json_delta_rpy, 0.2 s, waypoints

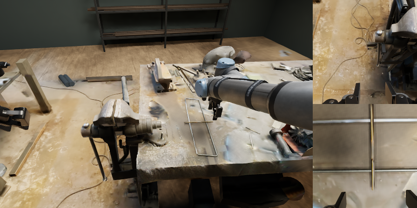R 660 -368 66, 0 0 -100, 99 -15 0, 87. L 378 368 387, 49 1 -87, -3 -100 -3, 40. Camera 5 60 712, 77 -13 -62, -17 -99 0

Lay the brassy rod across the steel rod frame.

{"right": {"position": {"x": 1.0, "y": 0.7, "z": 0.7}, "rotation": {"roll": 0.0, "pitch": -0.1, "yaw": -0.1}, "grip": 1.00}, "left": {"position": {"x": 0.1, "y": 0.0, "z": -0.2}}}
